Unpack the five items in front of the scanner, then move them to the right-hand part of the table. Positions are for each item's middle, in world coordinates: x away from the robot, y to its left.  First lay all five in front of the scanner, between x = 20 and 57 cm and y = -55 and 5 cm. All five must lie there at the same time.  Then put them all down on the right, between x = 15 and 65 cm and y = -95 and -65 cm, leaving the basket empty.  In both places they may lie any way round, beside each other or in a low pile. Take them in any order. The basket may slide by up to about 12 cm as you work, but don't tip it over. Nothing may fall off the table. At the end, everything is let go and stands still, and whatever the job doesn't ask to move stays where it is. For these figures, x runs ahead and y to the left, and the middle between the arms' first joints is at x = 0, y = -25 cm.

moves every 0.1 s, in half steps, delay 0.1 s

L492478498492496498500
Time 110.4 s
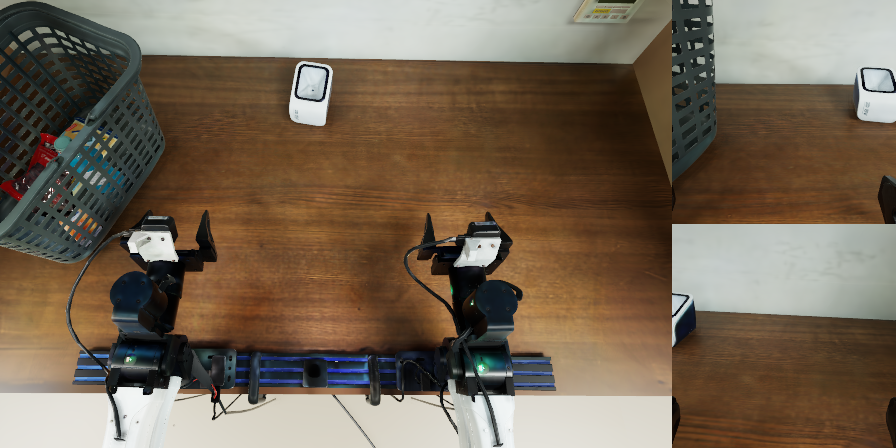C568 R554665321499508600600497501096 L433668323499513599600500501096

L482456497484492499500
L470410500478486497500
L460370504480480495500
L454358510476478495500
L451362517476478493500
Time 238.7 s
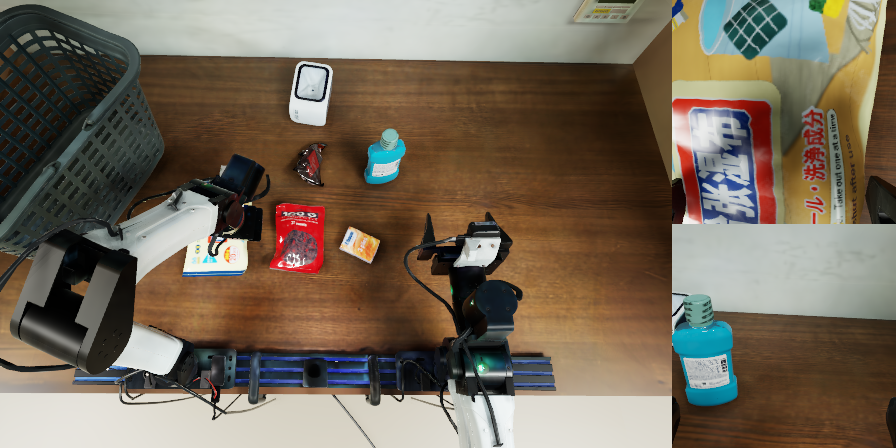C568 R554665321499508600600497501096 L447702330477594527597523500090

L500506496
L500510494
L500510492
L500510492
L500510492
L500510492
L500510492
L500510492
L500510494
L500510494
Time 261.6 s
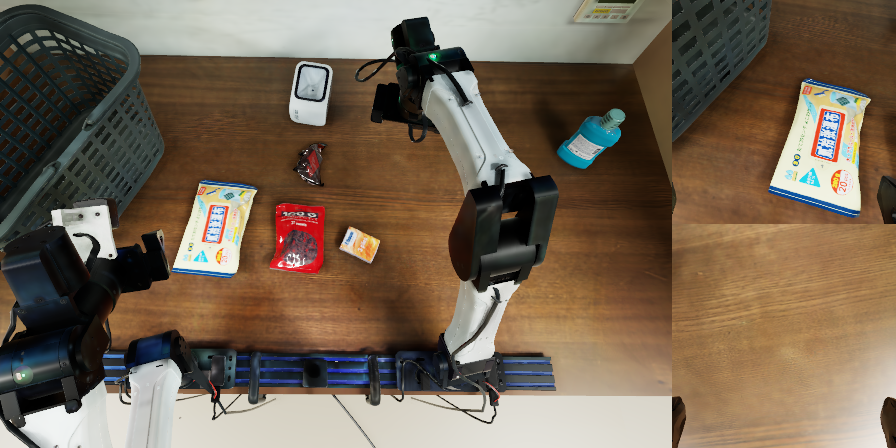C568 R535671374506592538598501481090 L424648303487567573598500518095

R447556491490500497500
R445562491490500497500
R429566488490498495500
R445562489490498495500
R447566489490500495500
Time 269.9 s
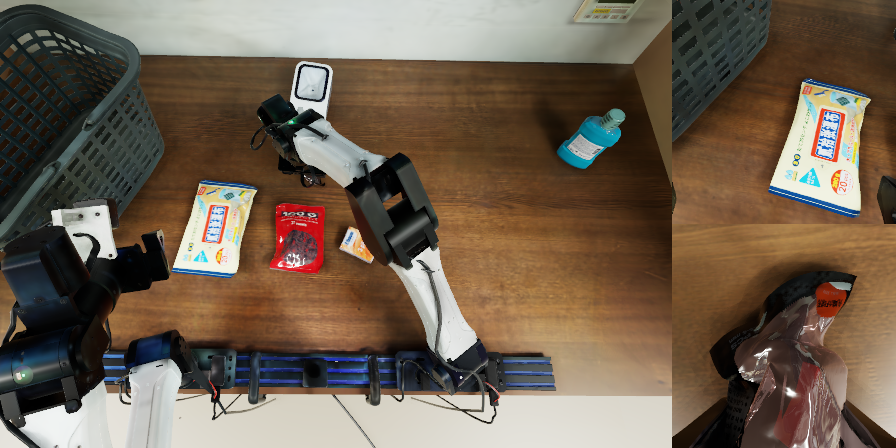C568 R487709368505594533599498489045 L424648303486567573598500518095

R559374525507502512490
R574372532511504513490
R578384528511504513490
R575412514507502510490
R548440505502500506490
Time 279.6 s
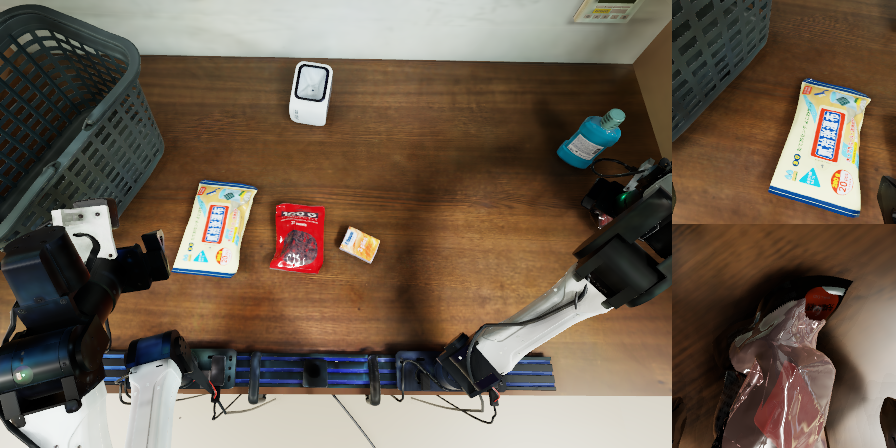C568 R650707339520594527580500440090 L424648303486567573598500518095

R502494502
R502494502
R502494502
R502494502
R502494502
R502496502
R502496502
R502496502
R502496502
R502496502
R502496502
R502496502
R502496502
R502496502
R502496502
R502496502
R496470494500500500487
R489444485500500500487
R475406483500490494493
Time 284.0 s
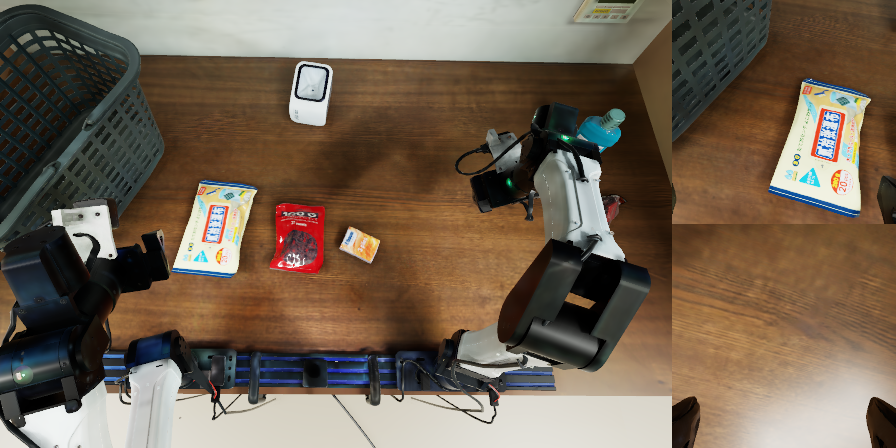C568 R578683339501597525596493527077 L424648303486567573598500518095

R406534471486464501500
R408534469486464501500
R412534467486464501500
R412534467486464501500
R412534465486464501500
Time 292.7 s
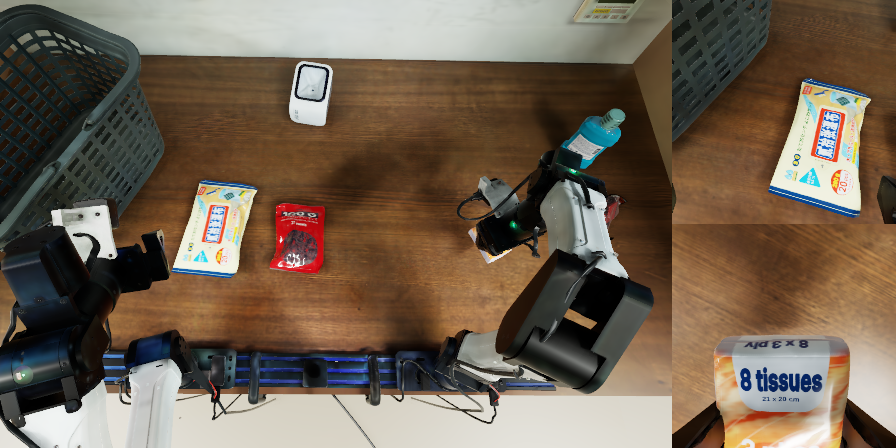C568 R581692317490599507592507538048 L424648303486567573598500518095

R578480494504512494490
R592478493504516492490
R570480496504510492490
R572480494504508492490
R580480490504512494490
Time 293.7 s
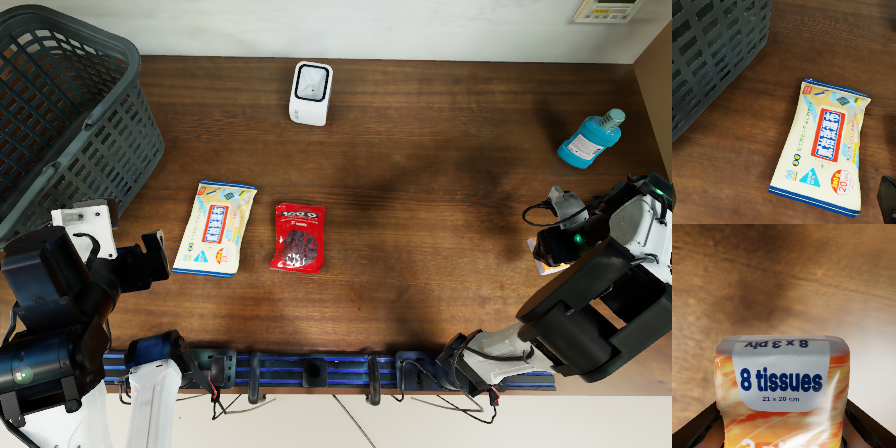C568 R608691310495599510599503515048 L424648303486567573598500518095

R571486488504510494490
R571488488504510494490
R581490486506512494490
R595494481506516492490
R573492488506512492490
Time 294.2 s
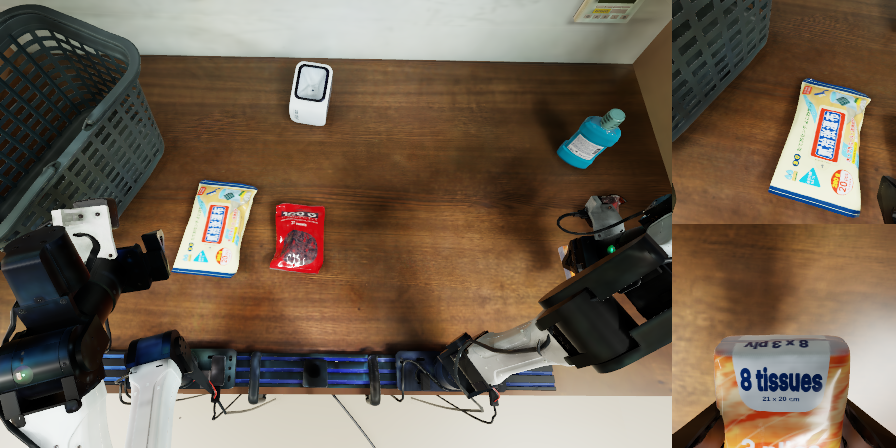C568 R622692304497599511600503502048 L424648303486567573598500518095

R572502500508510494490
R576514506508510496490
R584522506508514496490
R564516505508510496490
R549514513508506496490
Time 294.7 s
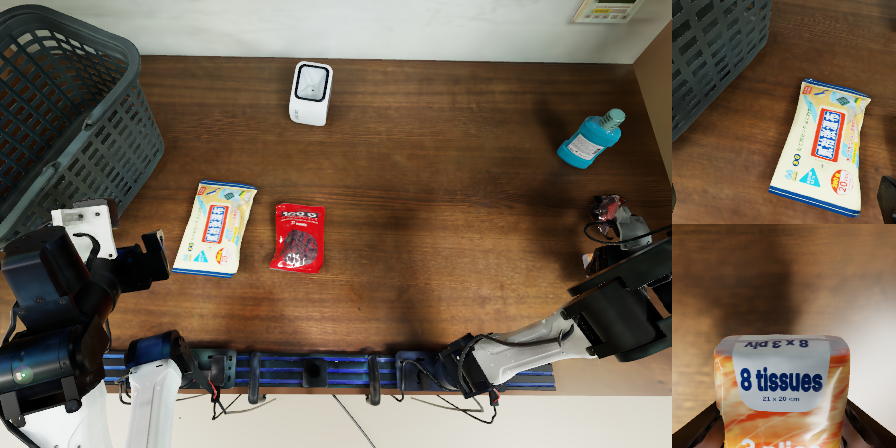C568 R634698303499599512600502494048 L424648303486567573598500518095

R539514522508504496490
R535516524508504498490
R529514520508506500490
R527508521508506498490
R527502519508504496490
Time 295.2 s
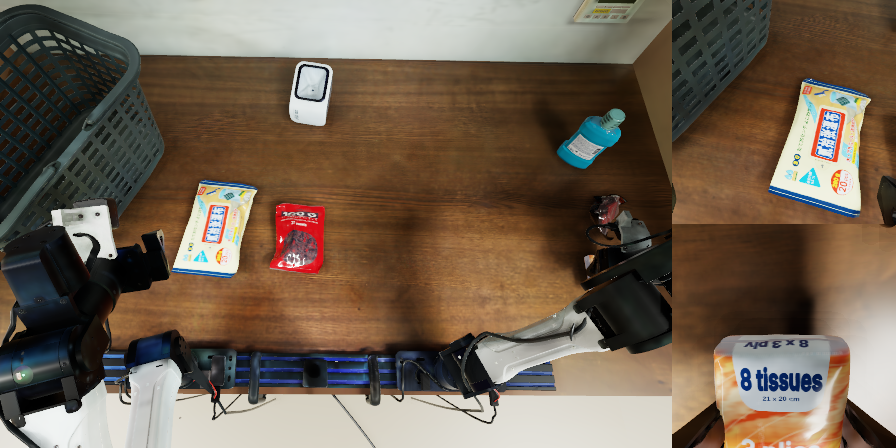C568 R638704304499599514600502492048 L424648303486567573598500518095

R527500519506504496490
R525502517506504498490
R525504519506504498490
R525502519506504498490
R523496517506502496490
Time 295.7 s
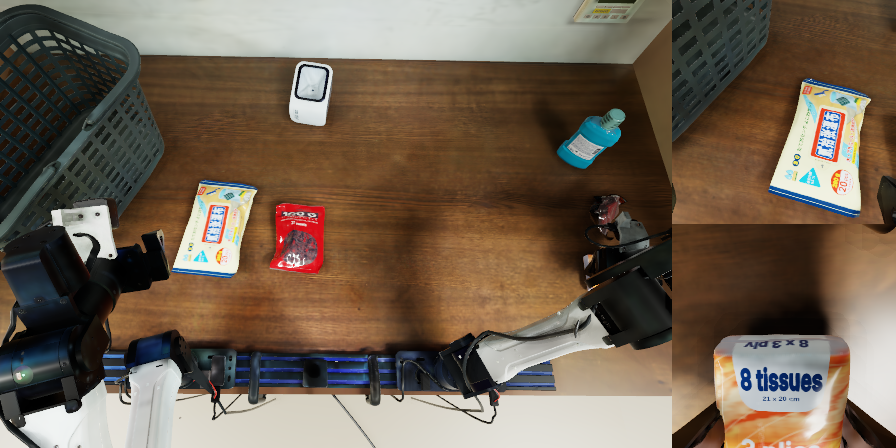C568 R639707306499599515599503490048 L424648303486567573598500518095

R521492515506502496490
R517492511
R515492511
R515492511
R515492511
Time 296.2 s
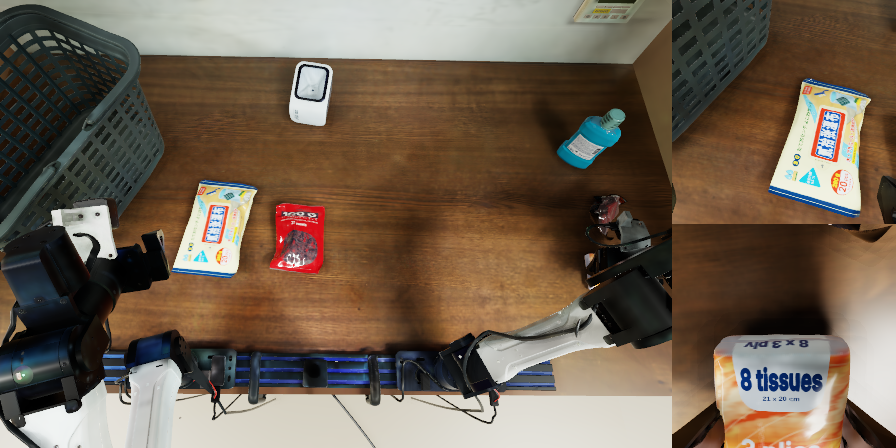C568 R640707306499599515599502490048 L424648303486567573598500518095

R515492509
R510494507
R506494504
R502498502
hold
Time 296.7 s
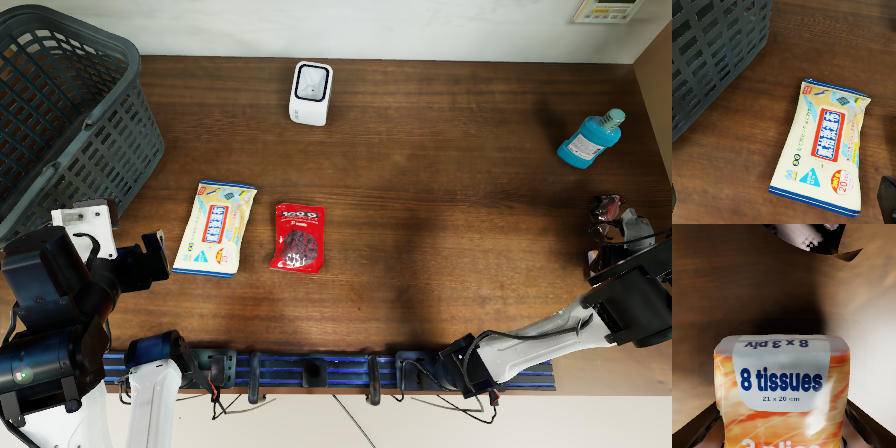C568 R642707308500599517599502489048 L424648303486567573598500518095

hold
R502500500500500500530
R502500500500500500530
R500500500500500500524
hold
hold
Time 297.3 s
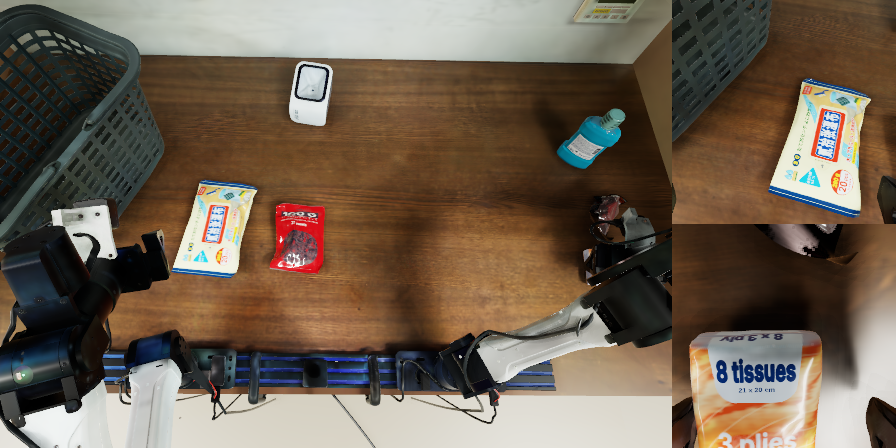C568 R642707308501598517599501489076 L424648303486567573598500518095

hold
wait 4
R500472494498500500520
R499446488498500500520
R472424507494502494510
R447410527489506487500
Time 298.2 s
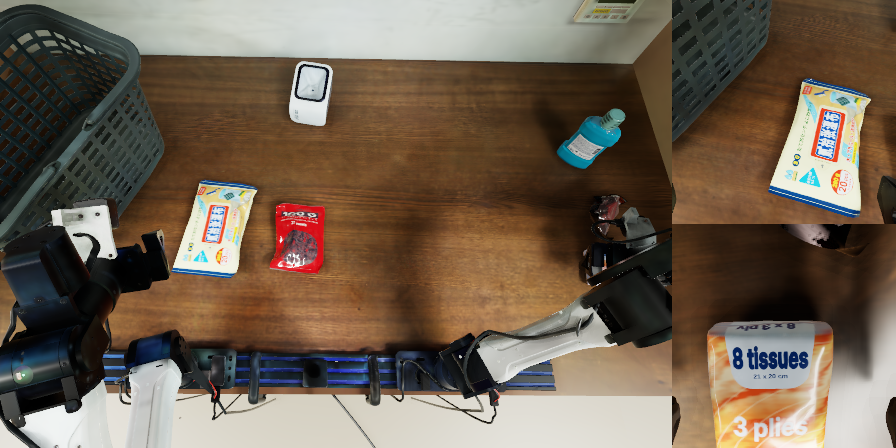C568 R640704307497599515599505489096 L424648303486567573598500518095

R430416540489506485500
R416438542489504491500
R413468527488504497500
R436486507488506499500
R436484507488506499500
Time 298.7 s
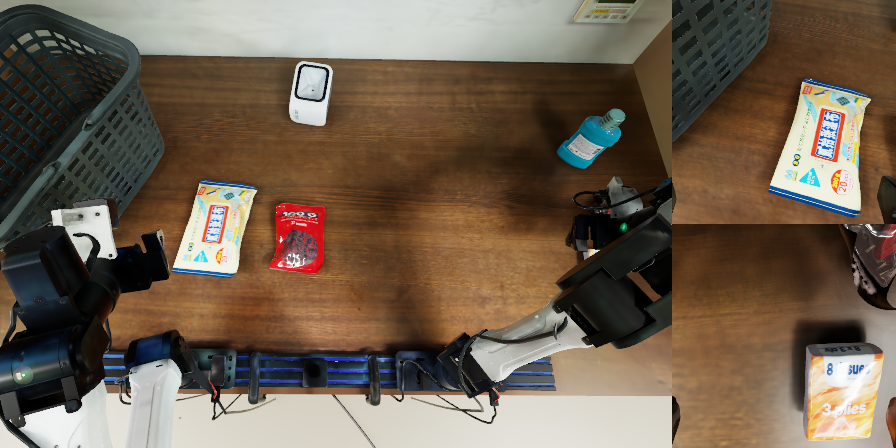C568 R628693316502599512599499489096 L424648303486567573598500518095

R431478512490504497500
R415474519490502497500
R435478511494502496500
R436480507494504496500
R430484508492504496500
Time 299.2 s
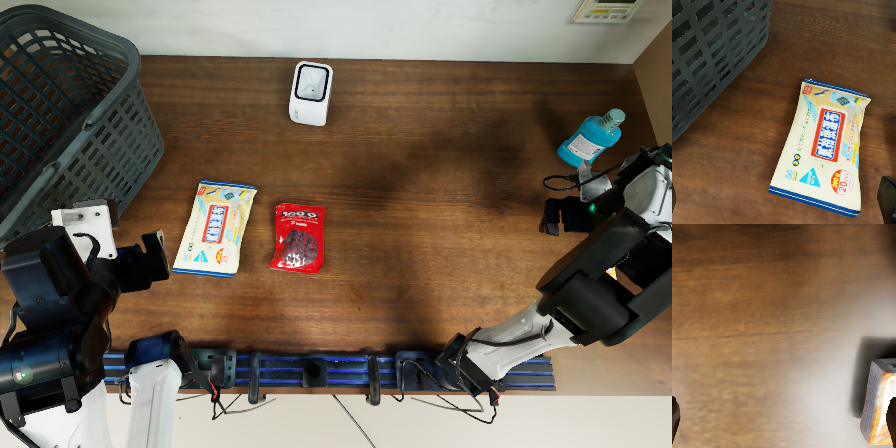C568 R615690322502600509599499489096 L424648303486567573598500518095

R413482515492502496500
R434484507494502496500
R436482501494504496500
R430484502494504496500
R414484507494500496500
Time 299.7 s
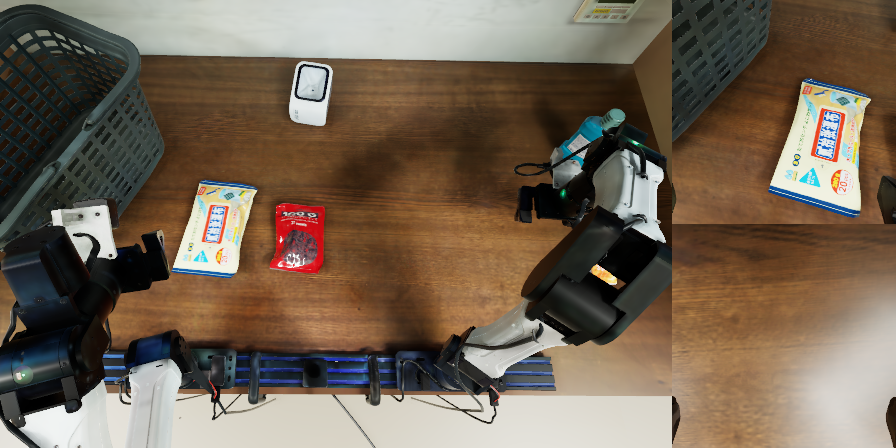C568 R602688327501600506599499489096 L424648303486567573598500518095

R436486501496502496500
R438486497496502494500
R430486498496502494500
R414484501496500494500
R438486495498502494500
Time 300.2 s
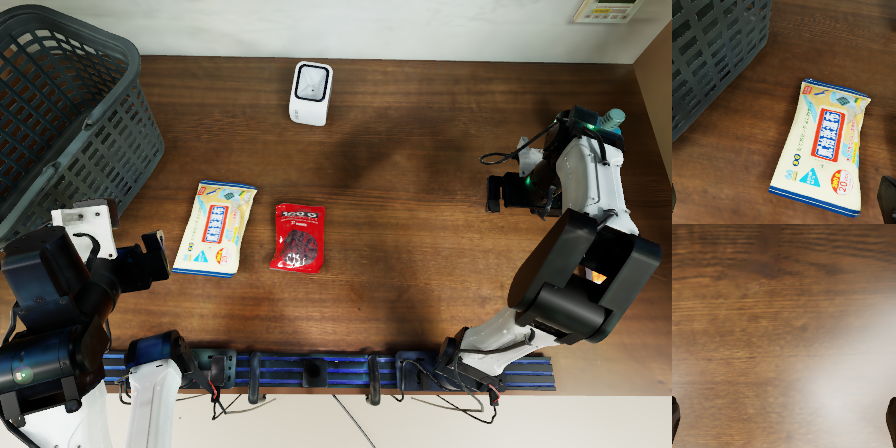C568 R587686332501600504600499492096 L424648303486567573598500518095

R440488493498504496500
R433488492496504494500
R418488494498502494500
R442488493498502494500
R443486491500504494500
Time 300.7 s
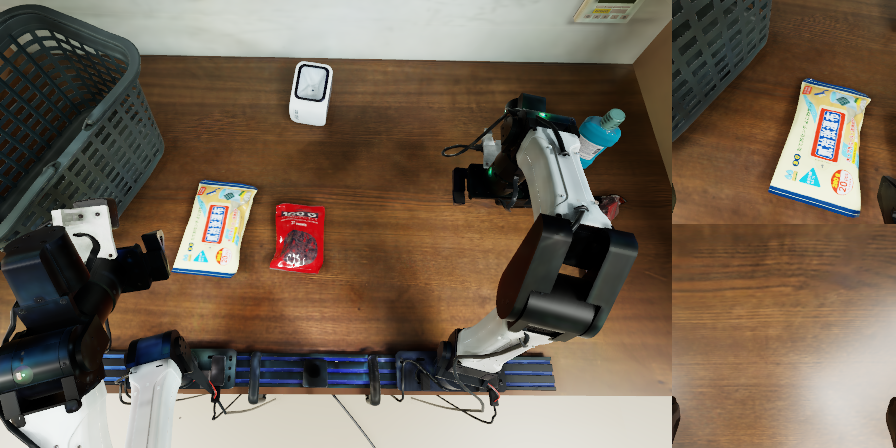C568 R571685335501600504600500494096 L424648303486567573598500518095

R437486491500504494500
R420484494502500492500
R444484493502502492500
R448482493504504492500
R442480495504504492500
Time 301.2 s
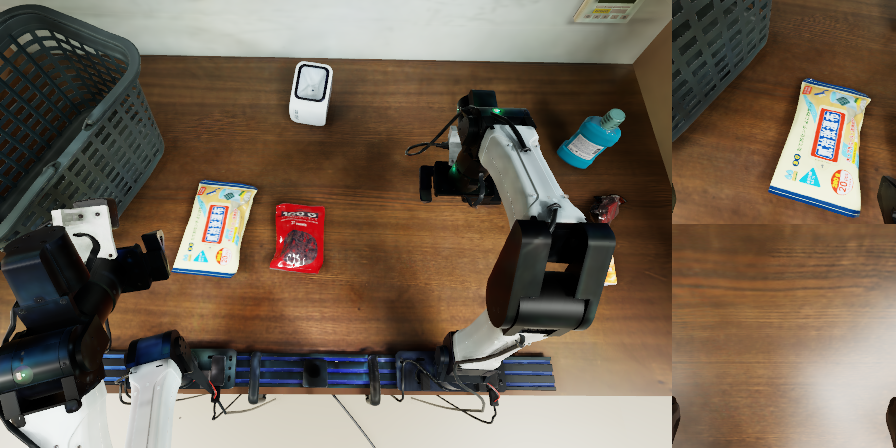C568 R557685336501600502600499495096 L424648303486567573598500518095

R424480498506500492500
R446480501506502494500
R448480503508504494500
R442482503508504494500
R424484500508500494500
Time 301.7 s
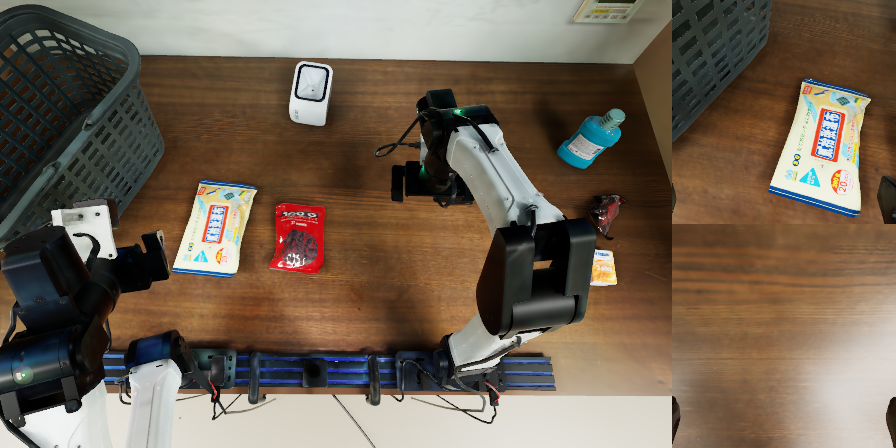C568 R543684335502600503600499496096 L424648303486567573598500518095

R446486501506502494500
R448492499504504492500
R442496499504504492500
R424496496506500492500
R448494497506502492500
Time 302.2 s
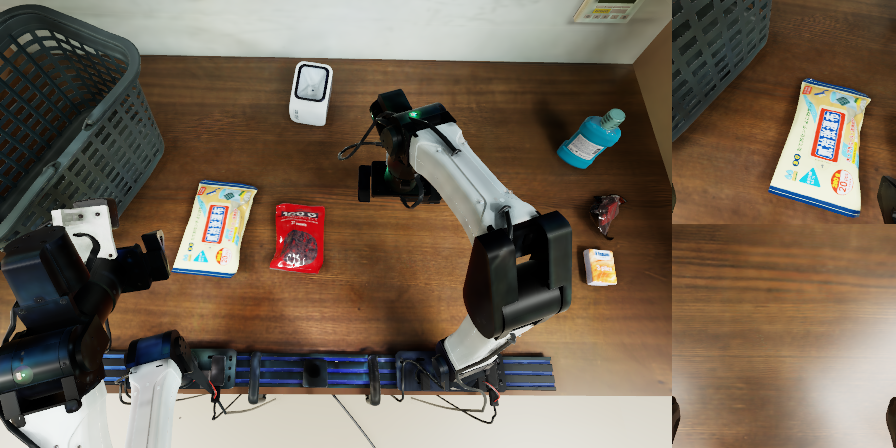C568 R528683335502600506600499498096 L424648303486567573598500518095

R448496497506504492500
R444498497508504492500
R425500492508502492500
R448498493508502492500
R450500495508504492500
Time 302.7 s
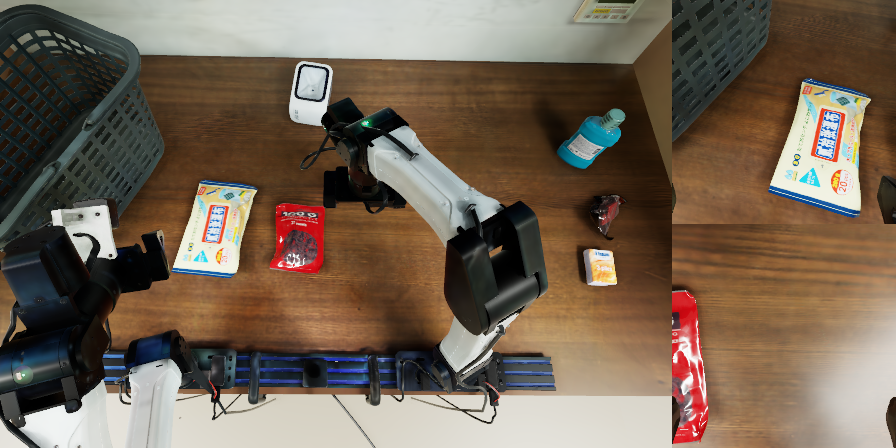C568 R511684333502600507600498499096 L424648303486567573598500518095

R444502495510504491500
R427506492510502491500
R448506493510502493500
R450510495510504493500
R444514497512504493500
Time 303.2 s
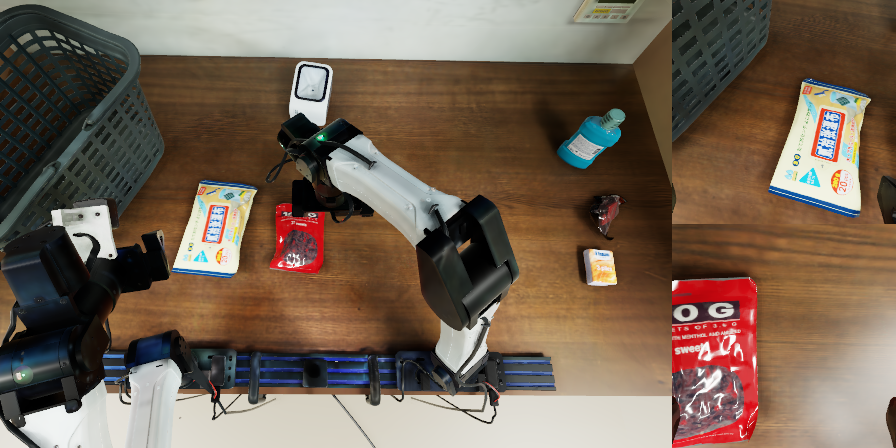C568 R500686330504600509600496499096 L424648303486567573598500518095

R432520494512500491500
R448516495512500491500
R460514498512502493500
R468512504512504493500
R468514502512502493500
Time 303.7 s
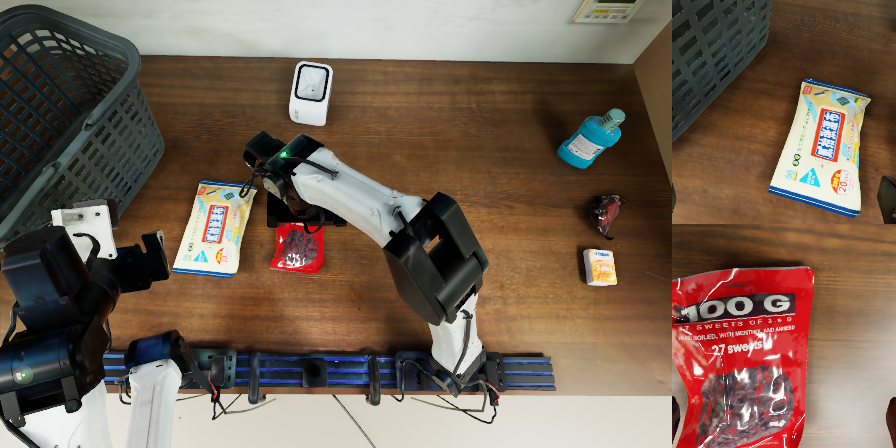C568 R489690328506599511600494500096 L424648303486567573598500518095

R472514499510502493500
R478510501510500493500
R482506505512500495500
R484504505512500495500
R486504503510500495500
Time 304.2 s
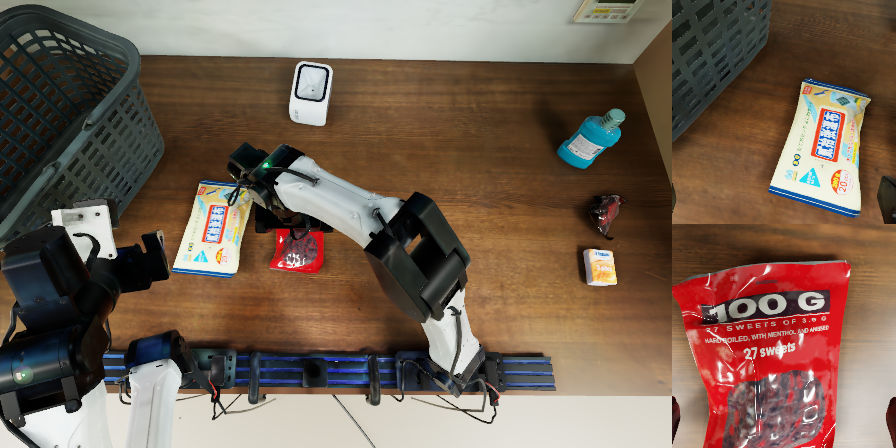C568 R483694326507599513600493499096 L424648303486567573598500518095

R486506503508500494500
R484506505508498494500
R488502505510498495500
R494498504510498495500
R498496506508498496500
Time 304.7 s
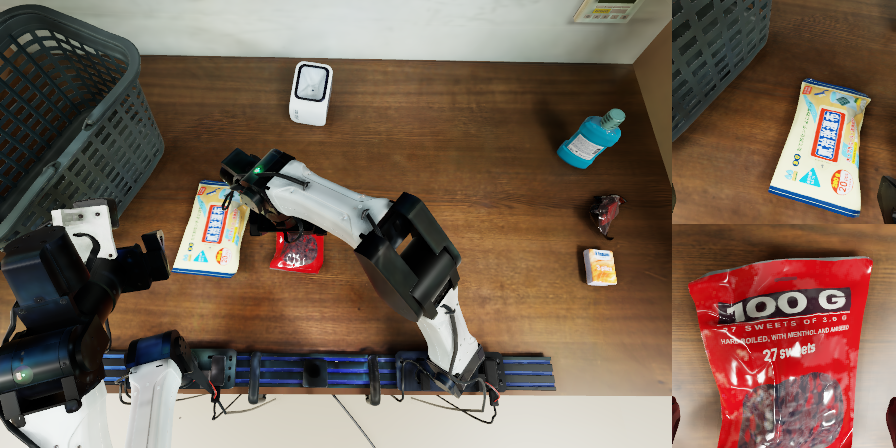C568 R480696326507599513600493498096 L424648303486567573598500518095

R502496504508498494500
R502496504508498494500
R502496504508498494500
R500496504506498496500
R502496504
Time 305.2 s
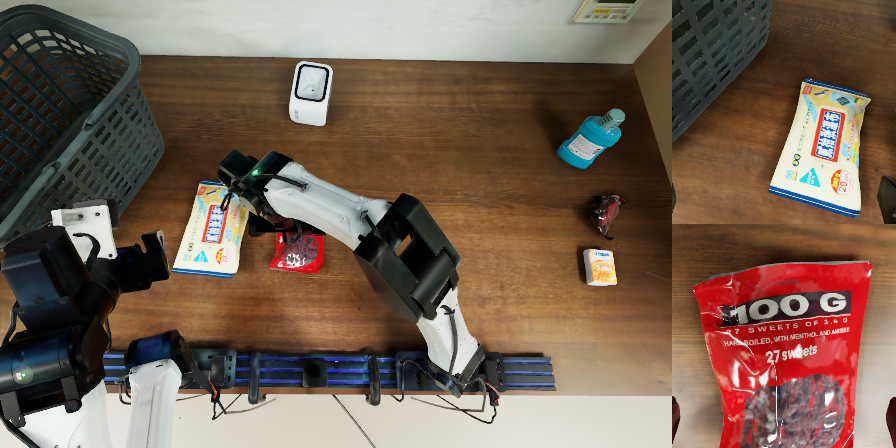C568 R480695326509598516600491499096 L424648303486567573598500518095

R500496504
R500498502
hold
hold
hold
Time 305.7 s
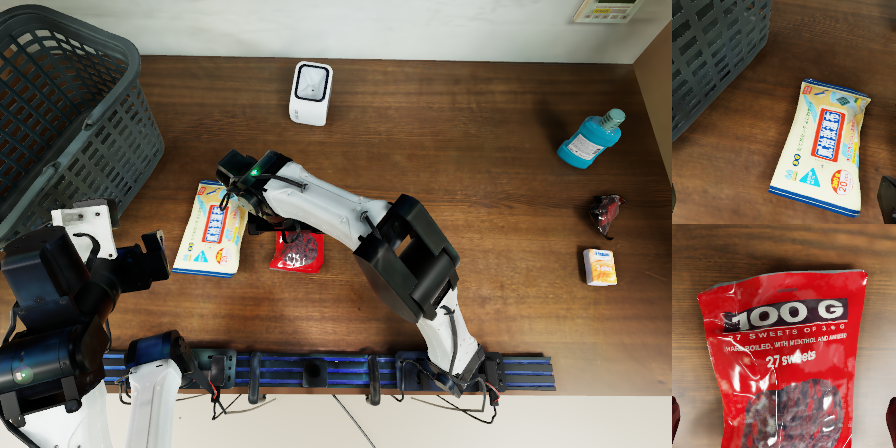C568 R480695327509598517600491499096 L424648303486567573598500518095

R501524490
R501540486
R507554478
R515544477496500494500
R517542483496500494500
R513538489
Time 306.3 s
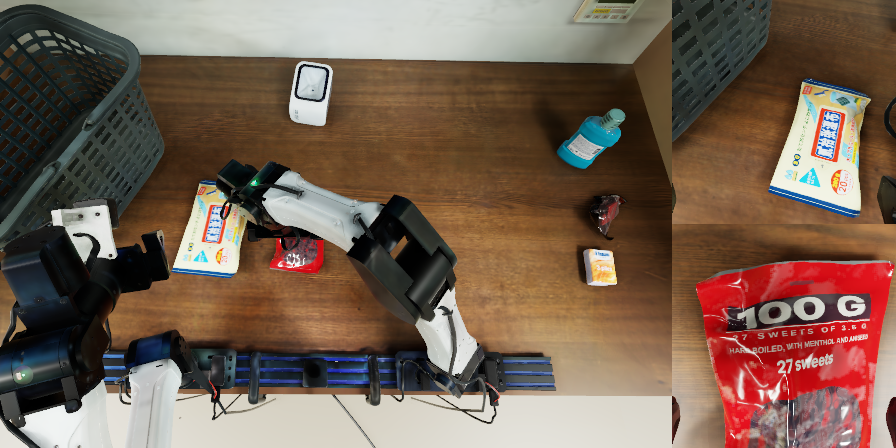C568 R479700326508598519600492500096 L424648303486567573598500518095

R515540489
R517540487496502496500
R517536487496502496500
R515534489496502496500
R515534489496502496500
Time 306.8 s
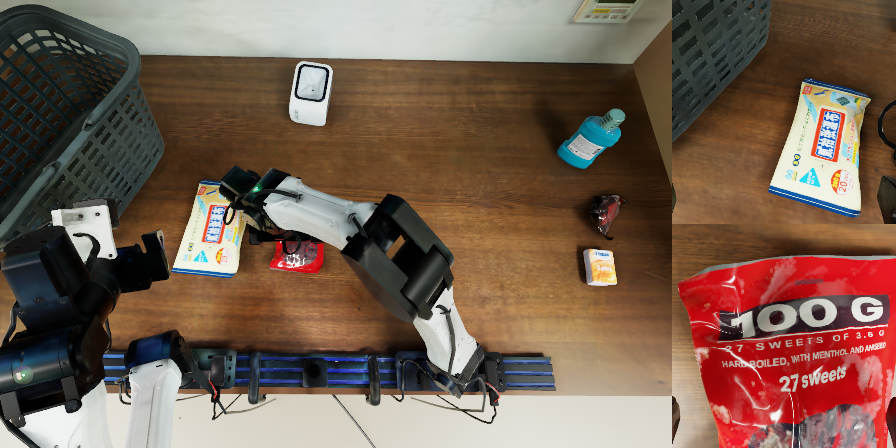C568 R479704326507598519600493499096 L424648303486567573598500518095

R515534489496500496500
R517528487496500494500
R515522487496500494500
R515522489496500496500
R515522489496500496500
R515522487494500496500
R515520487494502496500
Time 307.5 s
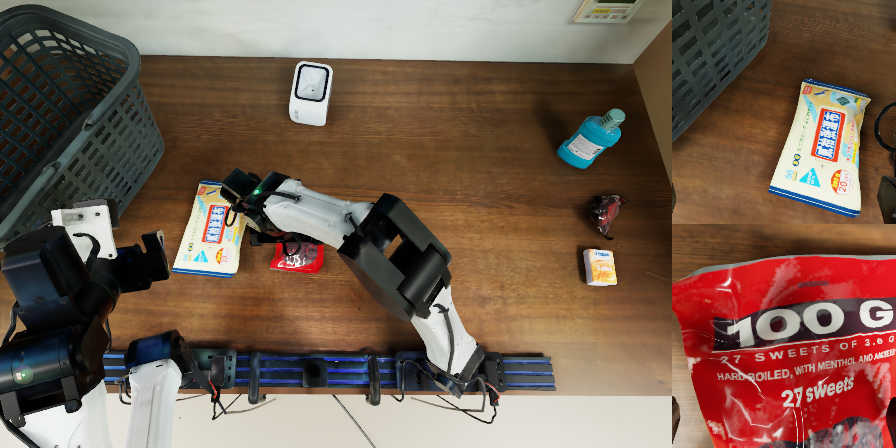C568 R479706326508598519600492499096 L424648303486567573598500518095

R513520487494500496500
R509516487494500498500
R509516487494500498500
R505514490494500498500
R505512490
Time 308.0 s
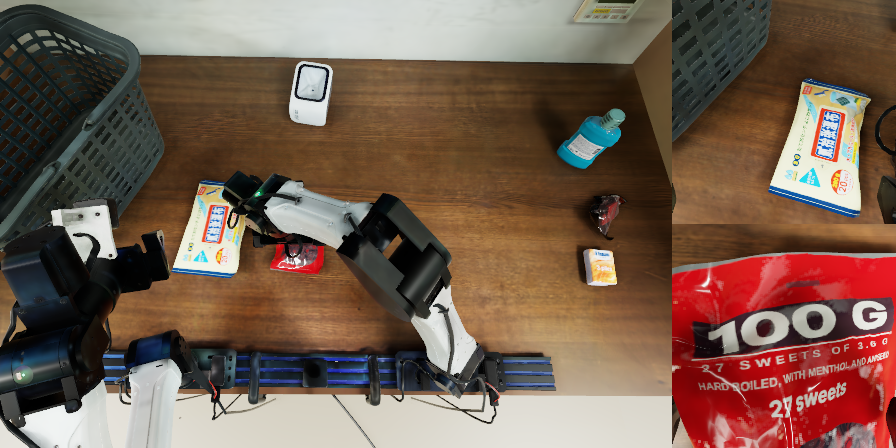C568 R480707326509598520600490499096 L424648303486567573598500518095

R503510490
R502510492
R502508492
R500506492
R500506494
R500506494
R500506494496500502460
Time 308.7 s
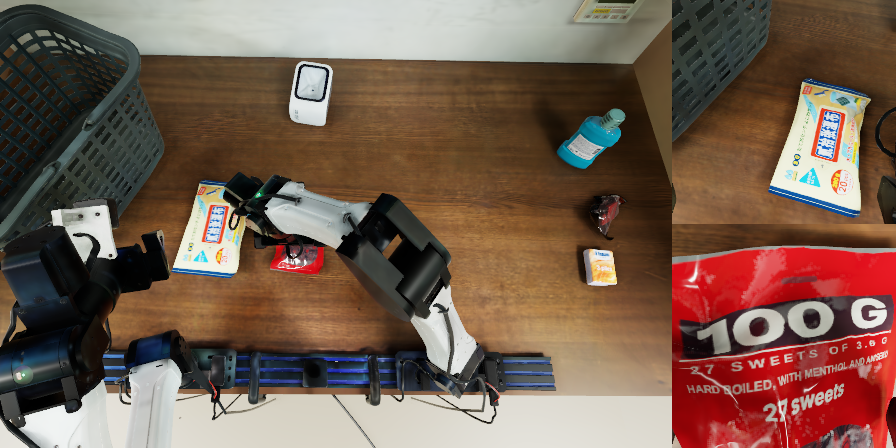C568 R481708325510598520599490499096 L424648303486567573598500518095

R500506494496500502460
R498508492494500502460
R499520490492502500460
R501526490490502499460
R503528490490502499460
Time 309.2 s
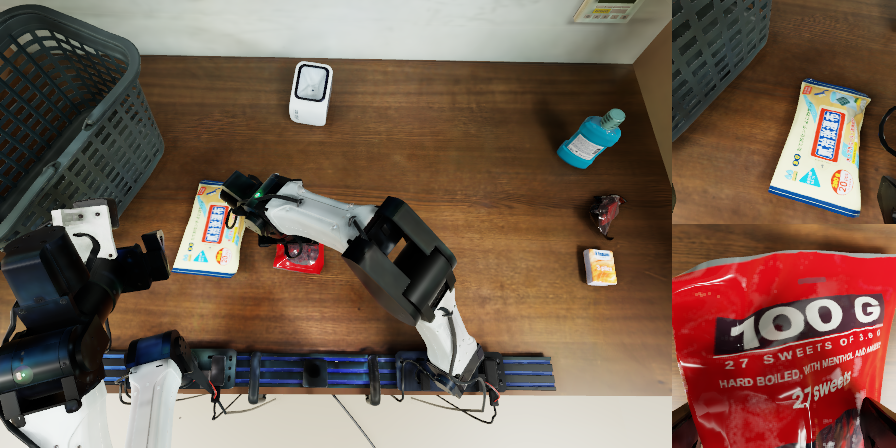C568 R480704326508597522600491500068 L424648303486567573598500518096

R503530490490502499460
R505530490490502499460
R505530490490502499460
R505530490490502499460
R505530490490502499490
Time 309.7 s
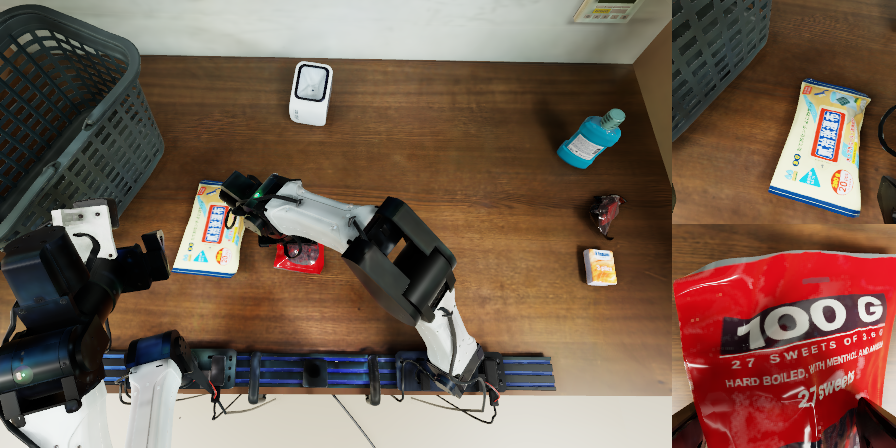C568 R480704326508597522600491500066 L424648303486567573598500518096

R505530490490502499490
R505530490490502499490
R505530490490502499490
R505530490490502499490
R505530490490502499490
R505530490490502499490
R505530490490502499490
R507504490490500499490
R507476490490500499490
R530444506490498497490
R553418525492496496460
R564414543498496500460
R561412559506496506460
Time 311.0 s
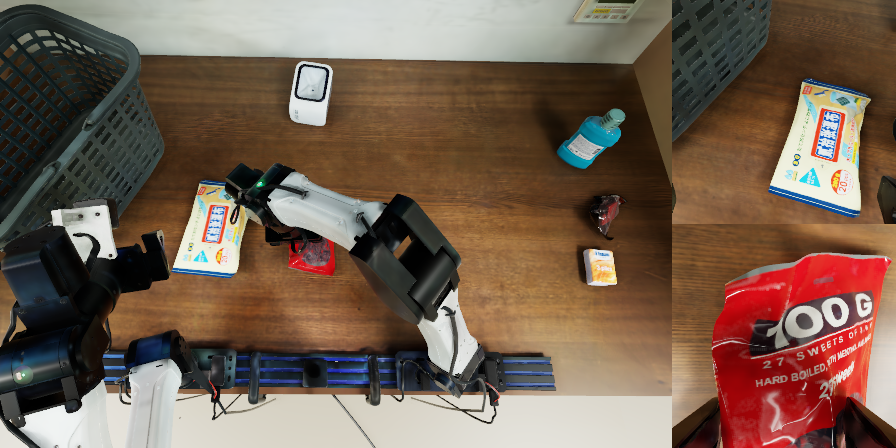C568 R487700325515598515599485502052 L424648303486567573598500518096

R555412563510496505460
R535420550512494505460
R537418554516494505460
R543412562520494505460
R558404571522496505460
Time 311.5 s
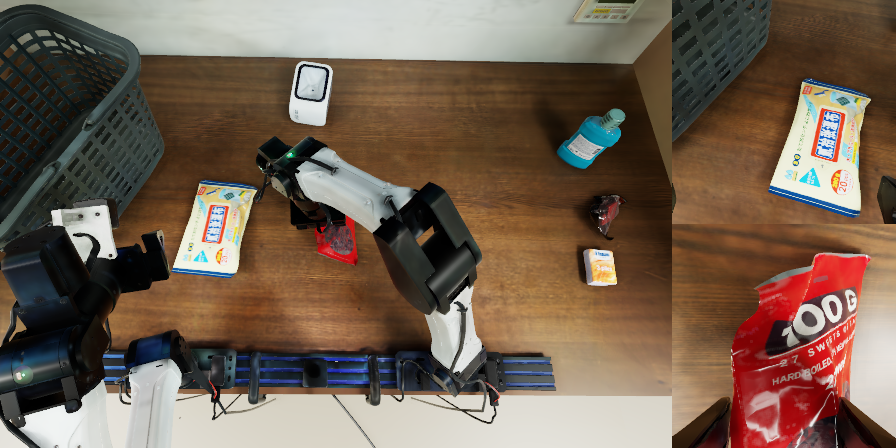C568 R499696331518598509598482503046 L424648303486567573598500518096

R543410562522496505490
R547414562522494503490
R558416565522494499490
R572414570524494497490
R555416563524496499490
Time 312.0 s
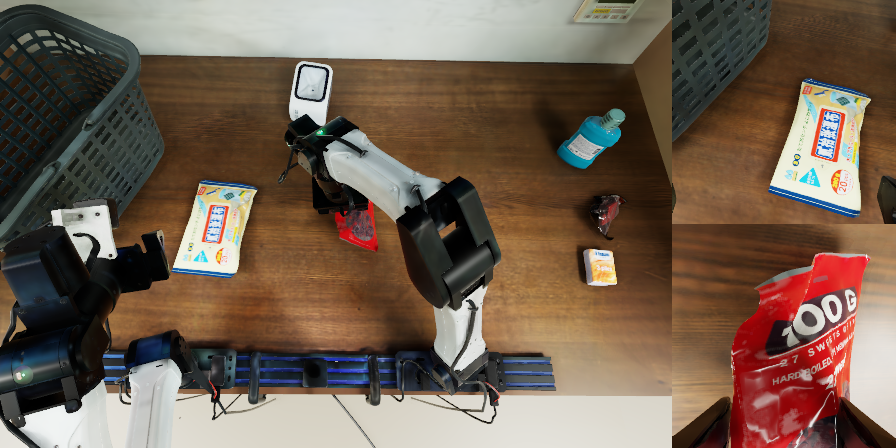C568 R511693338518598508598481503046 L424648303486567573598500518096

R557418563526496497490
R563420563524496495490
R578420568524496493490
R563422561526496495490
R565424561526496493490
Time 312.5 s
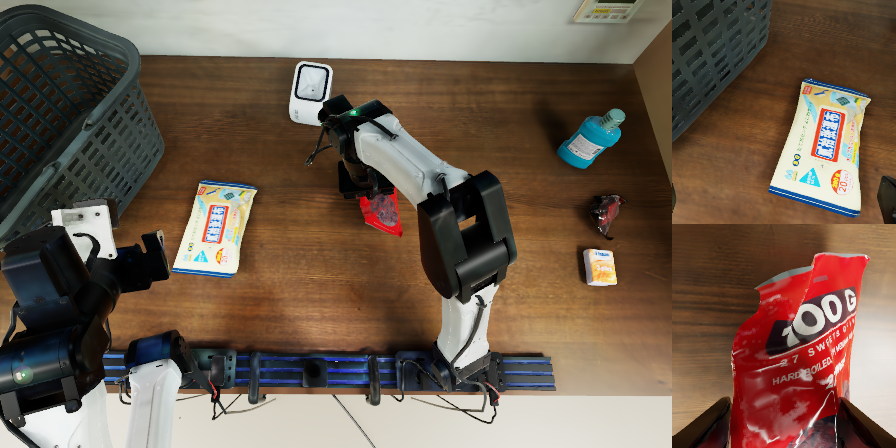C568 R523691344521597508598478502046 L424648303486567573598500518096

R571424560524496493490
R582424566524496491490
R567426561526496493490
R567428561526496491490
R573432560525496489490
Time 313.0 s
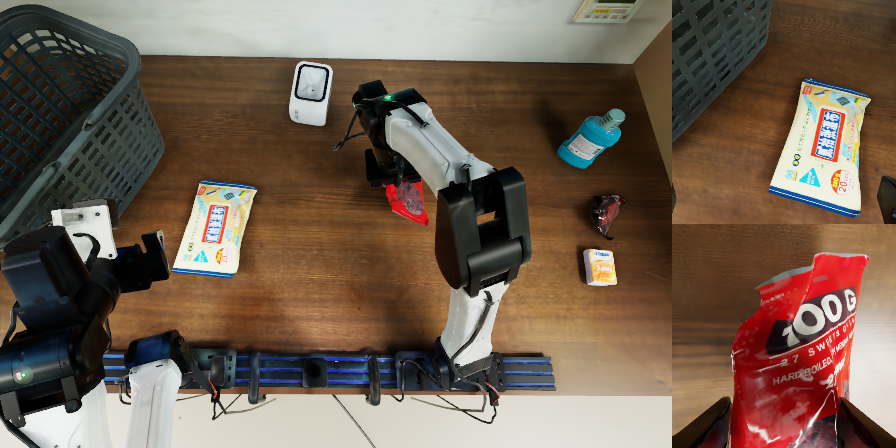C568 R535690350524597508597476502045 L424648303486567573598500518096

R585432564523496487490
R571432556523496489490
R573434556521496487490
R579440558521496487490
R591440563521498485490
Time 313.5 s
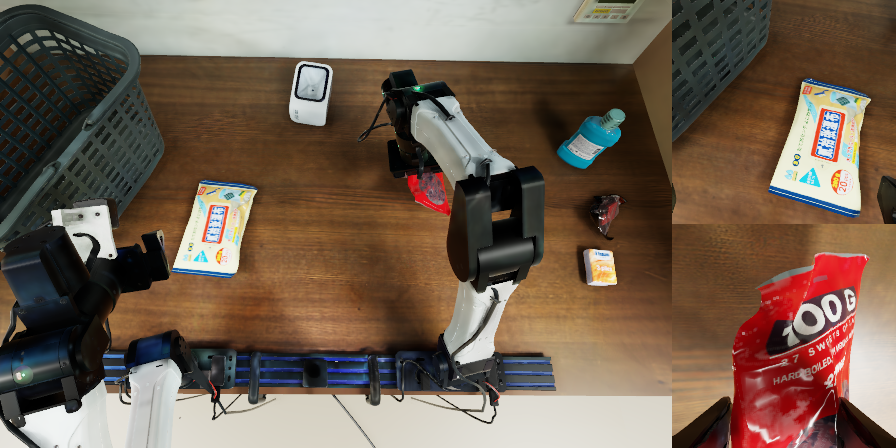C568 R546689355526596510596474502045 L424648303486567573598500518096

R575446550519498485490
R575450548517496483490
R583452550515496483490
R597454553515498481490
R581452546515498483490
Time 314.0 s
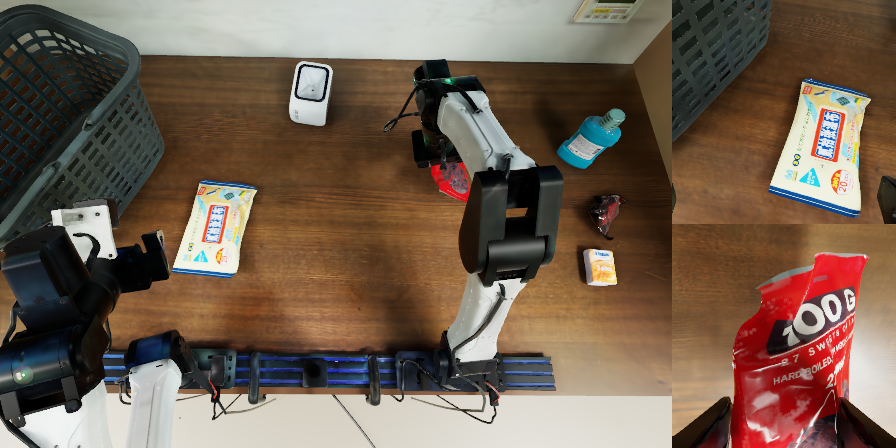C568 R561688361529595513596471501045 L424648303486567573598500518096

R580452544515498481490
R585450548515498481490
R599452551517498481490
R584450542515498481490
R584452538513498481490
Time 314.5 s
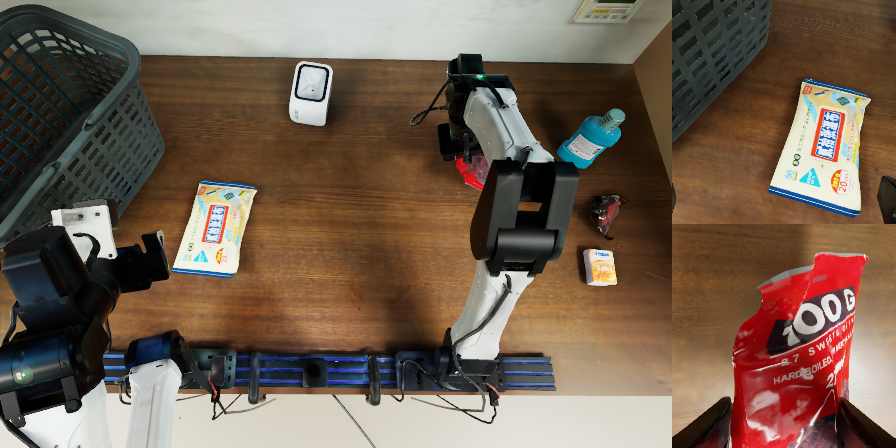C568 R573689365532593515594467500045 L424648303486567573598500518096

R588454543513498479490
R597458549515498479490
R584456536513500481490
R584460534513498479490
R586464539513498479490
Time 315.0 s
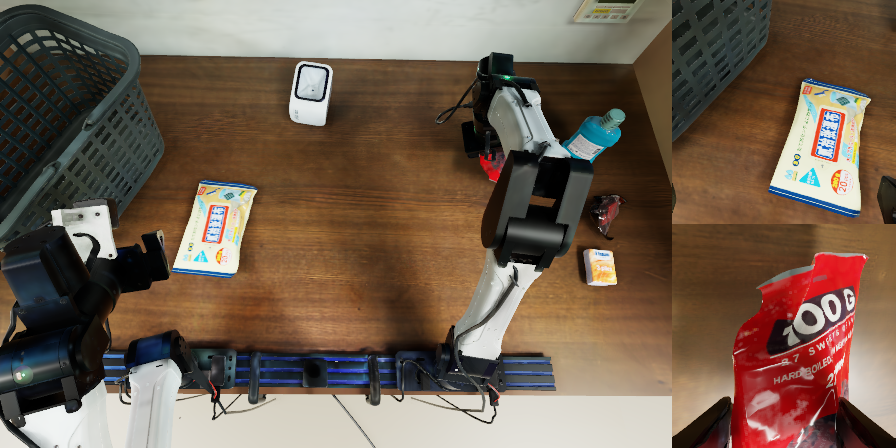C568 R586692369536592516593463500045 L424648303486567573598500518096

R592468539511498479490
R584466528509500479490
R565470527509500479490
R550470527511498481490
R543476524509498483490
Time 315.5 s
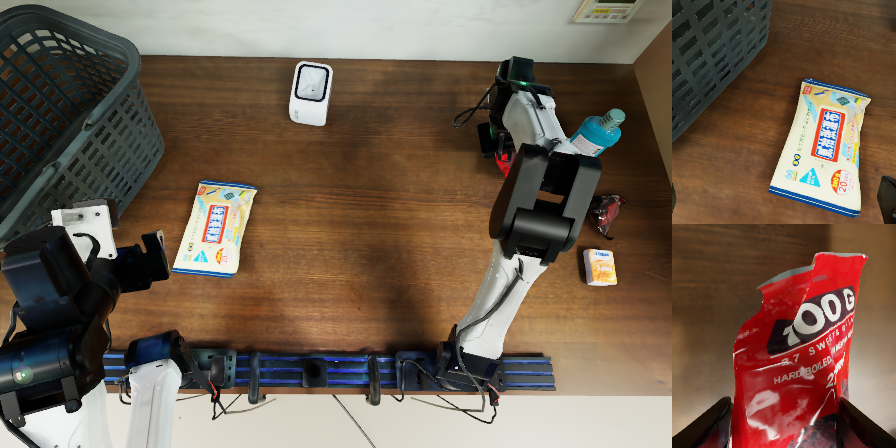C568 R597696373539590518592460501045 L424648303486567573598500518096

R543480516507500484490
R541482510505502484490
R536482506503502486490
R534484502501504486490
R536482502503504486490
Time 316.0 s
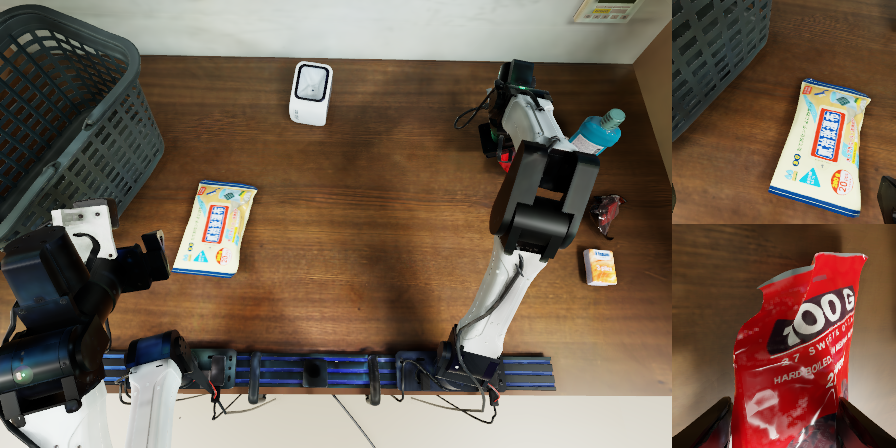C568 R599700375541589521591458503045 L424648303486567573598500518096

R536480504503504486490
R536478504503504486490
R534474502503504488490
R530474502503504488490
R528474503503504490490
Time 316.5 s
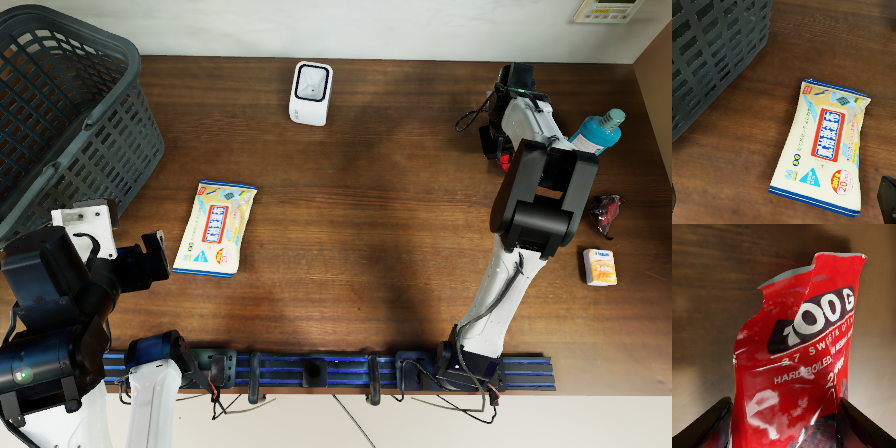C568 R601701376542588521590456503045 L424648303486567573598500518096

R526474503503504490490
R526474503503504490490
R526474503503504490490
R524474503503502490490
R518476505504502492490
R510478505504500494490
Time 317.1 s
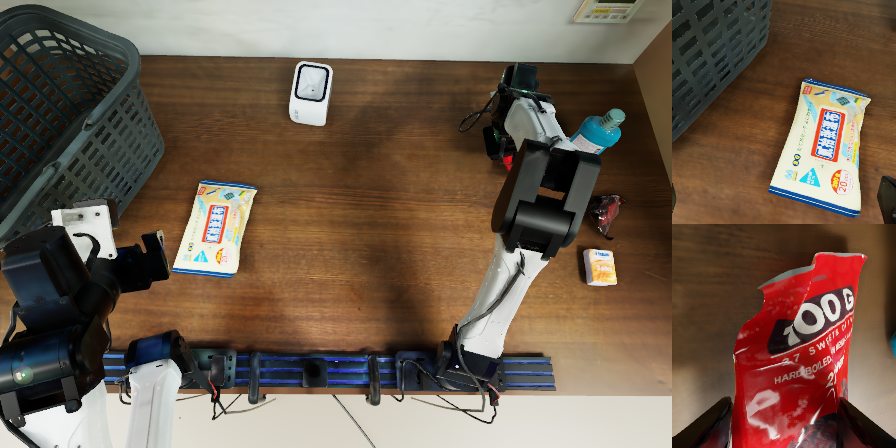C568 R603701375545587520589454502045 L424648303486567573598500518096

R504480508
R502480508
R500482508
R500482508
R500482508
R500484508
R500484508
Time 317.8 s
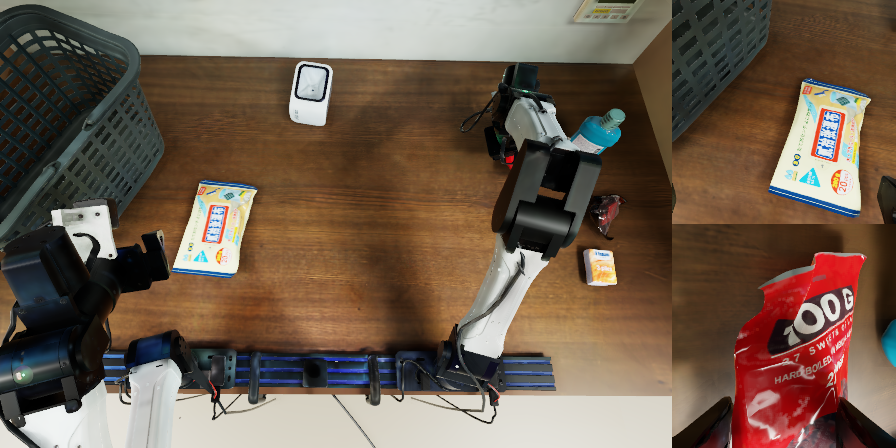C568 R604700375547586520588452502045 L424648303486567573598500518096

R500486504
R498488504
R498490502
R498490502
R498492502
